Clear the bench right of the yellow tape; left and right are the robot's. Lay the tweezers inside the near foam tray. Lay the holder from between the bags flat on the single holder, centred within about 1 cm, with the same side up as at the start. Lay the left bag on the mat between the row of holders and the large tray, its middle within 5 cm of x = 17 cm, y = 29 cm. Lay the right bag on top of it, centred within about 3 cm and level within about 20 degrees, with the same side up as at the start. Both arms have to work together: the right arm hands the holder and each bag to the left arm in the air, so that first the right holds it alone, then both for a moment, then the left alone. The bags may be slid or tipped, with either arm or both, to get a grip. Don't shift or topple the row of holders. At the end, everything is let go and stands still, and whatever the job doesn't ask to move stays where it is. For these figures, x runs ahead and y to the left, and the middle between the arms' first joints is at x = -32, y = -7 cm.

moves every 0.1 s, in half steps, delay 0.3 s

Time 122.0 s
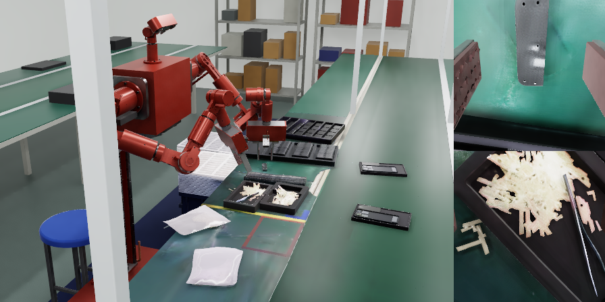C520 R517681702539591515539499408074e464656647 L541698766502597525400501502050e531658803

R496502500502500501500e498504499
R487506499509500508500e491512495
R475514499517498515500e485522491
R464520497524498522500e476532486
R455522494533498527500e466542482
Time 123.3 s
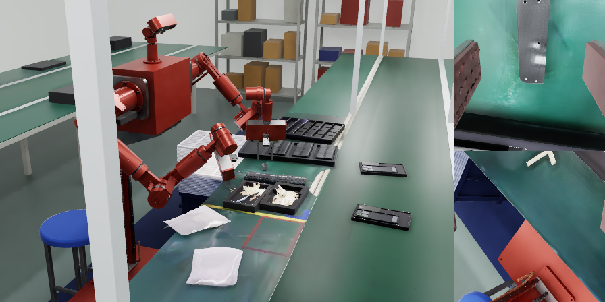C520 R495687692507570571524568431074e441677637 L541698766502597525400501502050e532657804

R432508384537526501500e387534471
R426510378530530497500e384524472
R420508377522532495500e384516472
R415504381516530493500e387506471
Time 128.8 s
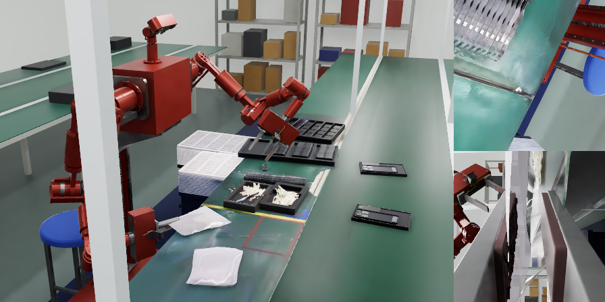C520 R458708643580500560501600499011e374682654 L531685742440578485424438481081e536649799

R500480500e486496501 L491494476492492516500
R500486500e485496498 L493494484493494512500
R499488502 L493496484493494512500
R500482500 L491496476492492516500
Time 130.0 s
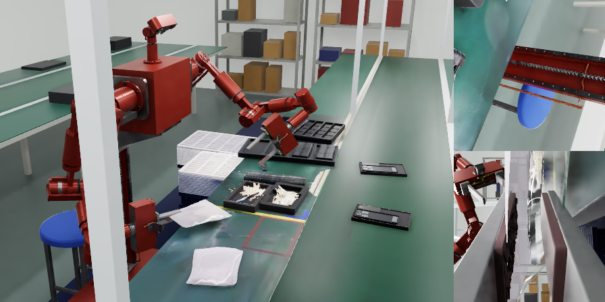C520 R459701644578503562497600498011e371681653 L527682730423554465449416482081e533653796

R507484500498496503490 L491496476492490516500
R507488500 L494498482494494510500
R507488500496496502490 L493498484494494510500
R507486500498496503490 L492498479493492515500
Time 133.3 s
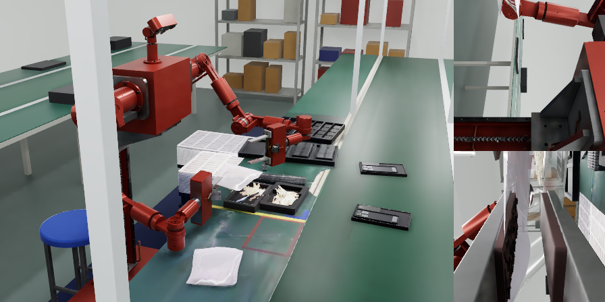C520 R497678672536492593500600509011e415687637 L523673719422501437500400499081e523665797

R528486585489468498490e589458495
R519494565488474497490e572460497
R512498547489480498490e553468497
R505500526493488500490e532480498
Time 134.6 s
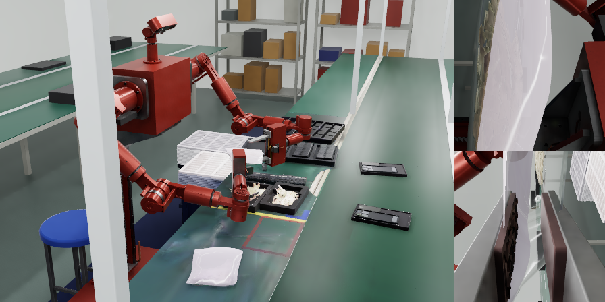C520 R509674699499501600500600499011e445675636 L523673719422501437500400499065e523665797

L500500500500500500465
L500500500500500500484
L500500500500500500488
L500500500500500500488
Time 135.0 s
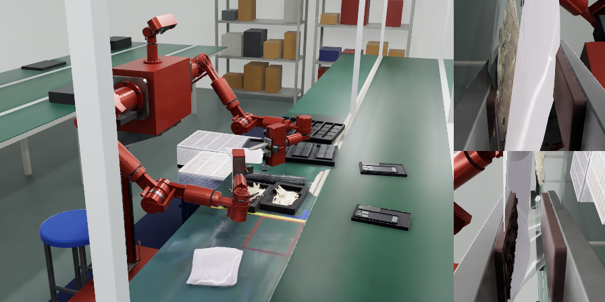C520 R509673699499500600502600500011e445675636 L523673719422500437500400499014e523665797

L500500500500500500488
hold
hold
hold
hold
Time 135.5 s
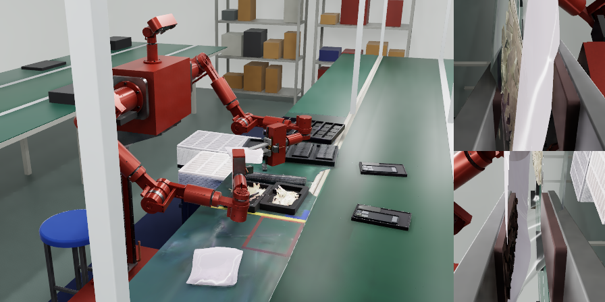C520 R509673699499500600501600500011e445675636 L523673719422500437501400499014e523665797

R499500502500500500540
R500500500500500500540
R500500500500500496540
R500500500501500498529
R500500500501500498513
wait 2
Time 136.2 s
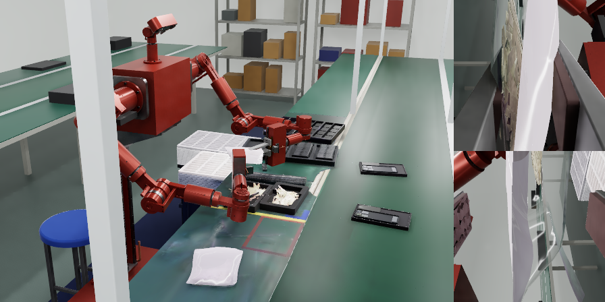C520 R509673699499500600500600500068e445675636 L523673719422500437500400499013e523665797

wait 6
L506502501501498498490e497504501
L524504503501490494490e492508505
L550508509504478489490e487514511
L577512519511466486490e481518512
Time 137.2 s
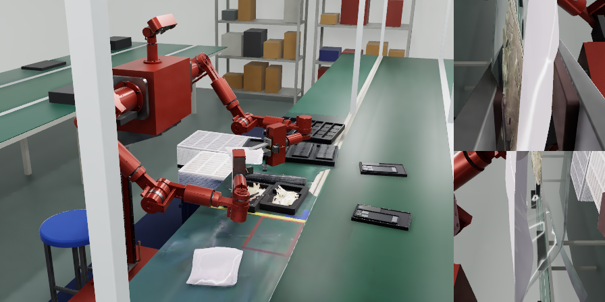C520 R509674699498500600500600500071e445675636 L523673719423501436500400498013e522665797

L603518534515454483490e477520514
L621522555519444484490e475522515
L635528579522436487490e473522514
L637532602523430493490e474520512
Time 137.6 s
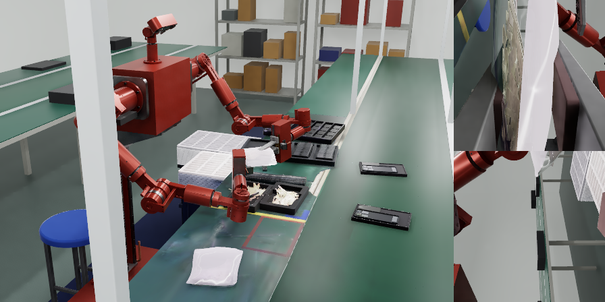C520 R509674699498500600500600500071e445675636 L539675723441513421491401491013e519668799

L626532620524428498490e472520511
L607530632523432500490e475518511
L581528629520440502490e479514508
L554522608514452504490e484512504
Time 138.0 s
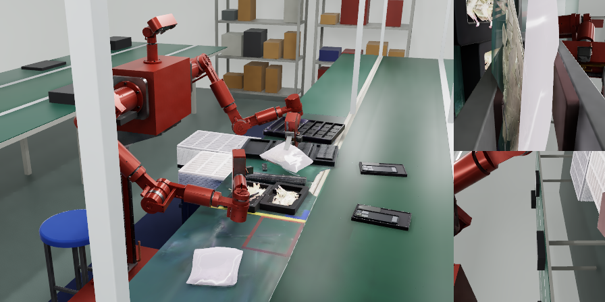C520 R509674699498500600500600500071e445675636 L568681744487531406495405470013e514672801

L528514566508472502490e489506503
L509506524502490501490e496502500
L501500505
hold
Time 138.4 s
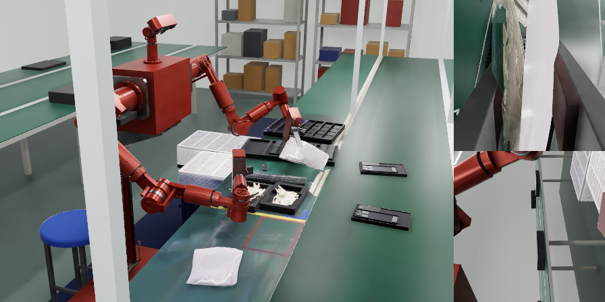C520 R509674699498500600500600500071e445675636 L581686766519541411509409460013e511675803

hold
hold
L500514500508500502490
L500526500514500504490
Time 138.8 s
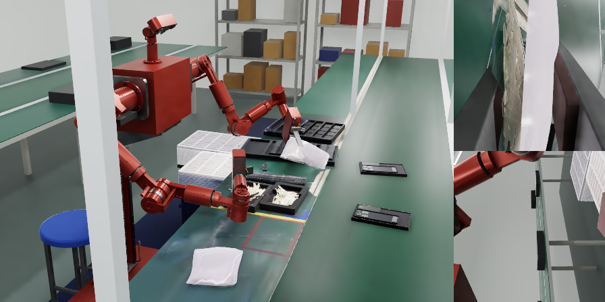C520 R509674699498500600500600500071e445675636 L581686766519541411509409461013e510675803

L500520500511500502490
L500514500
L500512500
L499512497504500500521
L500512496508500502521
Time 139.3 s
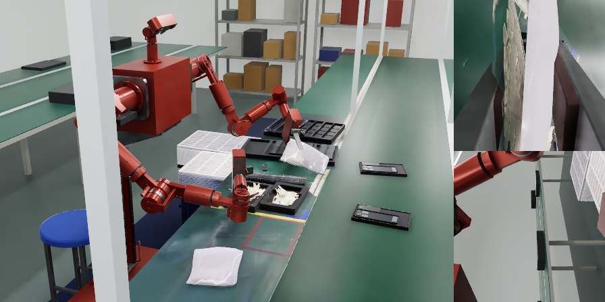C520 R509674699498500600500600500071e445675636 L581689767519547414511412454013e510675803

L500512496510500503532
L502510497511500502520
L502510497509500501527
L500512496509500501521
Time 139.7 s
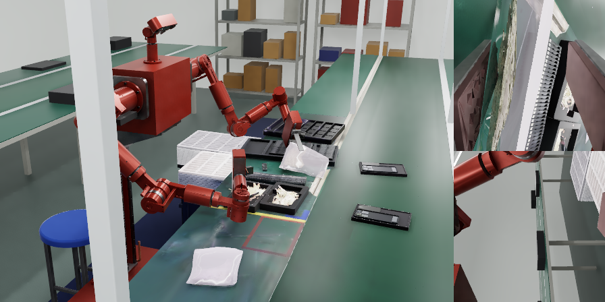C520 R509674699498500600500600500071e445675636 L581693766518551416512414450047e510675802

L500512496508500502528
L500512496510500503520
L496506507506500501507
L490498520
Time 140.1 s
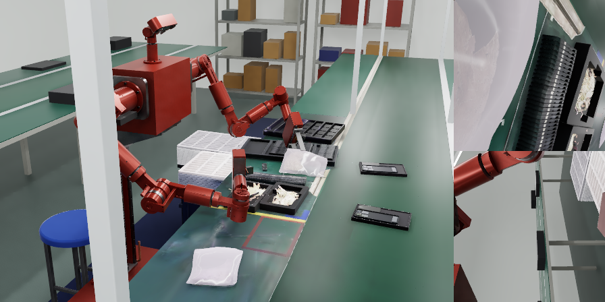C520 R509674699498500600500600500071e445675636 L581695765518557420513418445087e510675802

L491494518
L491496518
L489496522
L490496520
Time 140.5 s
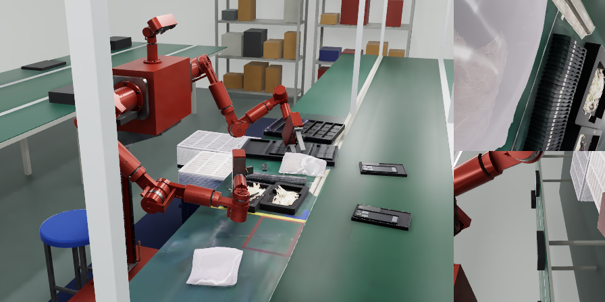C520 R509674699498500600500600500071e445675636 L580695767518559421514419442094e510675802

L491490515
L491482515
L492482516
L497480510
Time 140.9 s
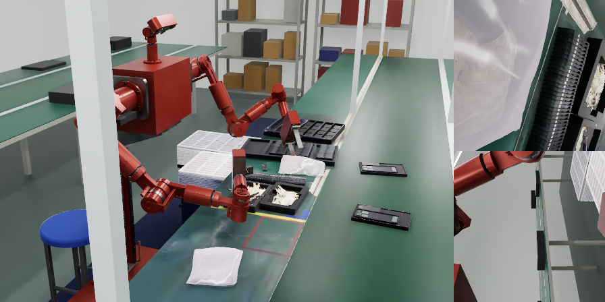C520 R509674699498500600500600500071e445675636 L578694771518559421513419442094e510676804

L498478503
L500476500
L500476500
L500476500
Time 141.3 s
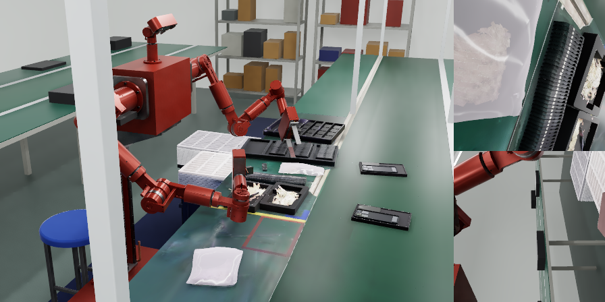C520 R509674699498500600500600500071e445675636 L577690773517559421514419442094e511675805

L500476500
L500486500
L500496500e505494491
Le505496491
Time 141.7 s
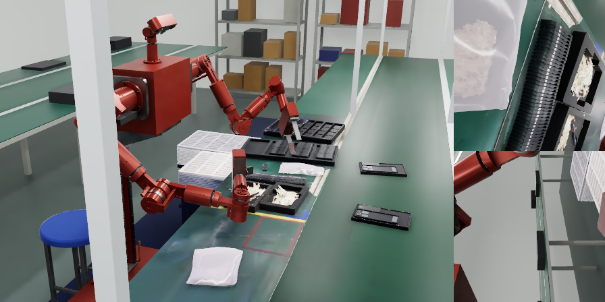C520 R509674699498500600500600500071e445675636 L577685773518559421514419442094e513673804

hold
hold
hold
R501514475487500502500e503498483
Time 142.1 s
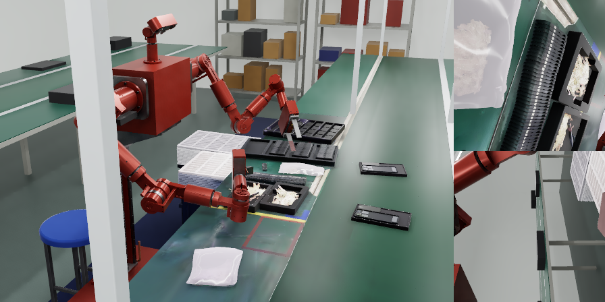C520 R509674699498500600500600500071e446675634 L577684774518559421514419443094e514672803

R502546408455500501500e510492436
R506576317420508505500e514480384
R508582239398520511500e508466355
R502558202395534516500e501454351
R494524228411542516500e491454375
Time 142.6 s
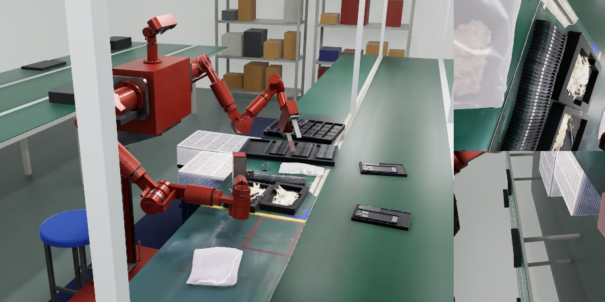C520 R509682680500531595498595469071e447672623 L577684774518559421514419442094e514672803

R489502318443532510500e489468421
R493496426477514503500e495486469
R499500486
hold
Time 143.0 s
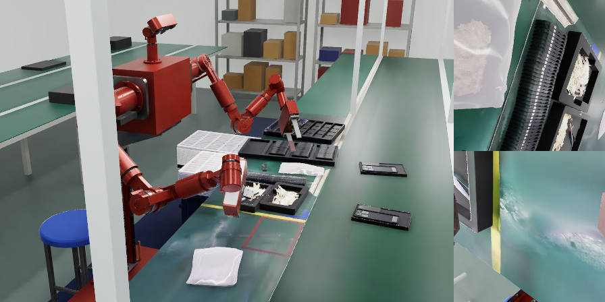C520 R509688628513581557476558422071e447666600 L577684774518559421514419442094e514672803

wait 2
R502514462489510503500e493496484
R504544358459538510500e471488447
R492560238429568513500e444476410
R466540173414580511500e425468396
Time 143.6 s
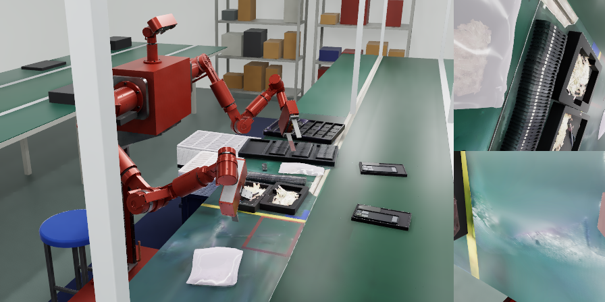C520 R508690624514584552472554421071e444663594 L577684774518559421514419442094e514672803

R441508191419572507500e424466410
R447486290445546502500e445476441
R473490416478518501500e475490476
R493498484
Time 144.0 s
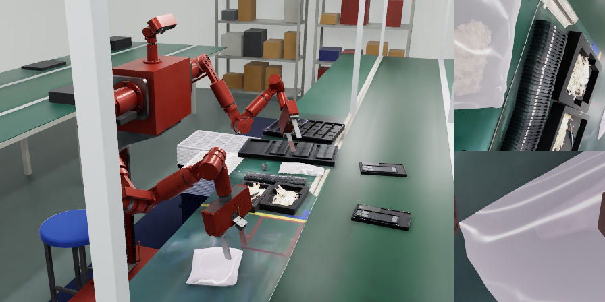C520 R502698565518598490428506431071e435659580 L577684774518559421513419442094e514672803

hold
hold
hold
R500512500500500500508 L494498491497504501486
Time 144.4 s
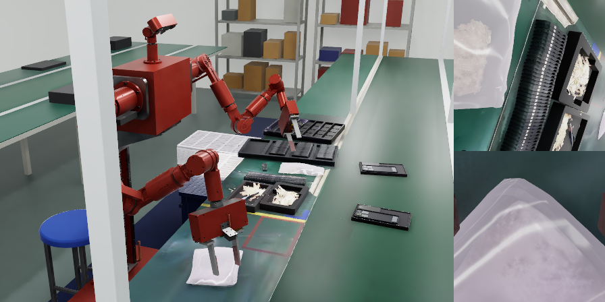C520 R498697554516596479423499436071e429657575 L577684774518559421513419442094e514672803

R500524500500500500508 L485496482495508501486
R500528500 L480496479495510501494
R500520500 L486498485496508502500
R500520500 L488498486496506502500
R500526500 L483498482495508501500
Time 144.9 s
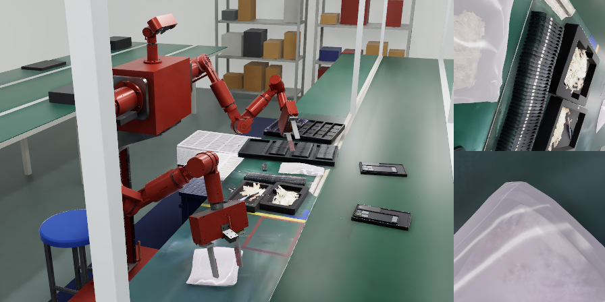C520 R499700554517596479423499436078e428658575 L575684771514557419512418444082e514672803

R500530500 L480498479493510500500
R500520500 L487498487495506501500
R500516500 L488498488496506502500
R500520500 L484498483496508502500
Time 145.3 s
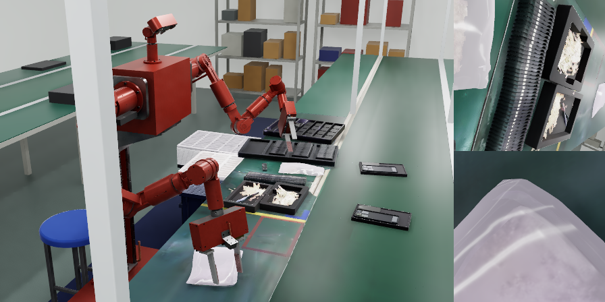C520 R499705554517596479423500436078e427660576 L571683767508554416509416446082e514672801

R490514508500504500500 L482498480495510501500
R479506515502510501500e491516511 L482498480495510501500
R476504516503510502500 L482498480495510501500e500496484
R487502511 L488498488496506502500
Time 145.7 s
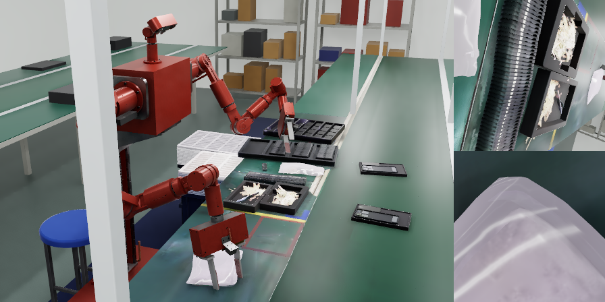C520 R499708554517596478422499437078e426662577 L568683764503551414508414449082e513672800

R487500511502506501500 L488498488496506502500
R480500514502510501500 L483498482495508501500
R476500516502510501500 L480498479495508501500
R487500511 L488498488497506501500
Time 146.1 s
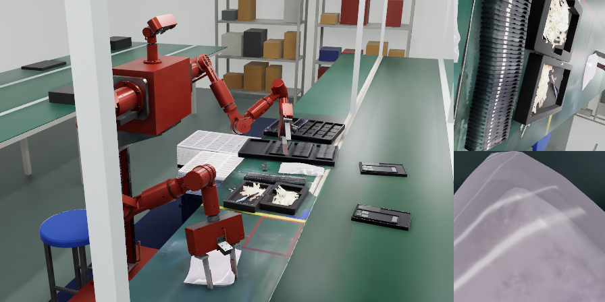C520 R495709557514597479419500442078e424664578 L565683761497549413506413451082e513672798

R487502511502506501500 L488498488496506502500
R480500514502510501500 L484498483495508501500
R476500516502510501500 L480498479495510501500
R485500510 L489500487497506501500
